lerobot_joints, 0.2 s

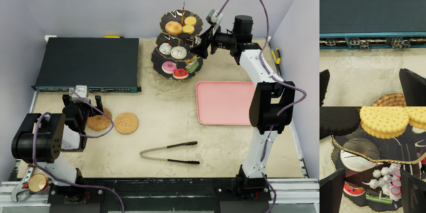R joints 3 118 98 -7 -55 -24, 537 -152 207, 47 84 -27, 87 -49 1, 66. L joints -1 97 14 70 0 2, 369 299 53, 97 -2 -23, -2 -100 -3, 88. Camera -147 16 954, 47 -2 -88, -2 -100 1
{"right_j1.pos": 2.9, "right_j2.pos": 117.8, "right_j3.pos": 98.1, "right_j4.pos": -7.5, "right_j5.pos": -54.9, "right_j6.pos": -23.9, "right_grip.pos": 75, "left_j1.pos": -0.6, "left_j2.pos": 96.5, "left_j3.pos": 13.7, "left_j4.pos": 69.9, "left_j5.pos": 0.2, "left_j6.pos": 2.3, "left_grip.pos": 100}

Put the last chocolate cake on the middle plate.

{"right_j1.pos": 3.2, "right_j2.pos": 119.2, "right_j3.pos": 96.7, "right_j4.pos": -4.8, "right_j5.pos": -55.1, "right_j6.pos": -22.9, "right_grip.pos": 63, "left_j1.pos": -0.6, "left_j2.pos": 96.5, "left_j3.pos": 13.7, "left_j4.pos": 69.9, "left_j5.pos": 0.2, "left_j6.pos": 2.3, "left_grip.pos": 100}
